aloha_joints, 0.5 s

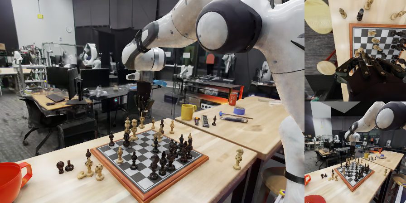R joints 39 28 -51 -98 26 113 -110, 642 -28 149, -2 4 -100, -100 -2 2, 15. Camera 28 472 418, 72 -65 -25, -66 -75 5
[0.688, 0.488, -0.886, -1.702, 0.452, 1.968, -1.921, 0.18]

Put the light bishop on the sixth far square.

[0.662, 0.556, -0.840, -1.715, 0.474, 2.065, -1.904, 0.00]
